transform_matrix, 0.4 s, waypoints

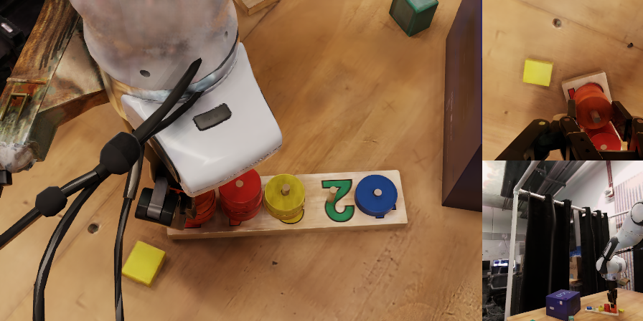R 573 -137 55, 0 0 -100, -45 89 0, 36. Camera 768 -289 581, -30 34 -89, 75 67 0
matrix: -0.894 -0.449 0.001 0.573 -0.449 0.894 0.001 -0.137 -0.002 0.001 -1.000 0.055; gripper: 0.036

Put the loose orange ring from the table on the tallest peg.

matrix: -0.894 -0.449 0.001 0.573 -0.449 0.894 0.003 -0.137 -0.002 0.002 -1.000 0.055; gripper: 0.006
